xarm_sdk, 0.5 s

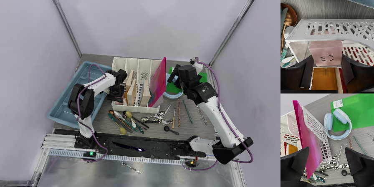R 302 -191 330, 84 -5 -54, -24 -93 -28, 90. L 307 152 82, 3 11 -99, 100 2 3, 62. Camera -185 -2 978, 51 2 -86, 7 -100 2
right.set_servo_cartesian([302.1, -191.4, 330.4, -152.3, -52.4, -36.9])
right.set_gripper_position(845)
left.set_servo_cartesian([306.5, 152.4, 81.8, 178.3, -6.5, 91.2])
left.set_gripper_position(582)

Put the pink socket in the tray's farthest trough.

right.set_servo_cartesian([302.1, -191.4, 330.5, -152.3, -52.4, -37.0])
left.set_servo_cartesian([309.2, 182.5, 186.8, 178.0, -6.8, 77.4])
left.set_gripper_position(447)
